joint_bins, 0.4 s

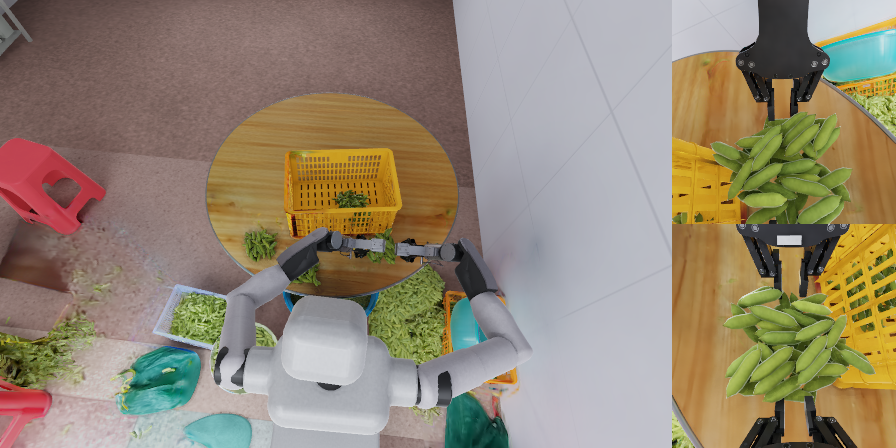R joints 51 61 -64 -82 14 -3 49, 515 -223 96, 36 55 -75, 91 -2 42, 18. L joints -47 15 59 -80 11 33 -49, 515 -98 93, 35 -55 -76, -91 0 -41, 18. Camera -107 -1 1309, 51 2 -86, 9 -100 2

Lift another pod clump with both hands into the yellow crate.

134 133 131 117 132 138 134 64 124 133 126 115 127 136 122 64
